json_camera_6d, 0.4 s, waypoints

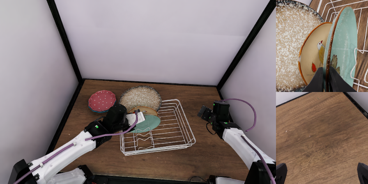R 421 127 850, 26 -11 96, 88 44 -18, 88. L -14 130 741, 56 -9 83, 39 91 -17, 6. Camera 859, 2 -67 -74
{"right": {"position": [0.421, 0.127, 0.850], "rotation": [0.404, -0.889, -0.214, 0.878, 0.443, -0.183], "gripper": 0.088}, "left": {"position": [-0.014, 0.130, 0.741], "rotation": [0.735, -0.413, -0.538, 0.388, 0.907, -0.165], "gripper": 0.006}}

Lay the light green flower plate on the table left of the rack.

{"right": {"position": [0.422, 0.127, 0.850], "rotation": [0.404, -0.889, -0.215, 0.877, 0.443, -0.183], "gripper": 0.088}, "left": {"position": [-0.018, 0.069, 0.694], "rotation": [0.709, -0.468, -0.527, 0.431, 0.880, -0.201], "gripper": 0.000}}
